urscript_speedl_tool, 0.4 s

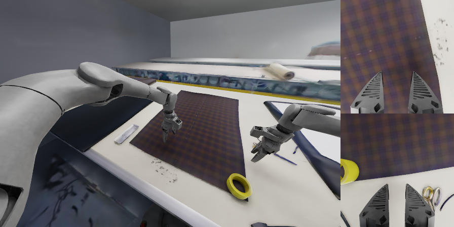R 516 575 341, -8 100 4, 57 1 82, 60. L -17 572 504, -1 100 1, -67 0 -74, 100. Base. Camera 633, -1 57 82, 100 2 0

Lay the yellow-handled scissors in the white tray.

speedl(in_tool([-0.068, 0.092, -0.001, -0.02, -0.05, 0.12]), a=5) # right
rq_move(123) # right
speedl(in_tool([0.000, 0.000, 0.000, 0.00, 0.00, 0.00]), a=5) # left
rq_move(39) # left
set_base([0.000, 0.000, 0.000])
